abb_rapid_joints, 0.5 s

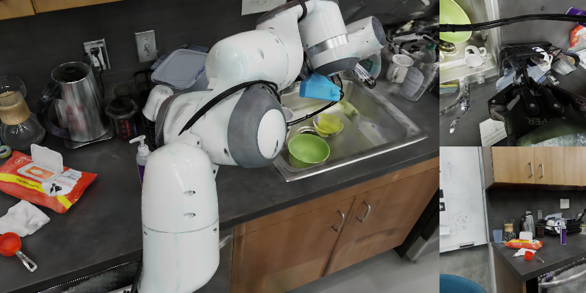R joints -17 32 -45 -84 69 97 -72, 586 -432 246, 60 39 -70, -11 90 42, 14. Camera -219 35 881, 67 -26 -70, -35 -94 2
MoveAbsJ [-16.9,32.4,-44.8,-83.8,69.4,97.0,-72.1], vmax, fine, tool0;
g_MoveTo 14.4;

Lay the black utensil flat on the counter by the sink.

MoveAbsJ [-17.3,31.2,-45.1,-81.2,67.7,95.1,-69.2], vmax, fine, tool0;
g_MoveTo 0.0;
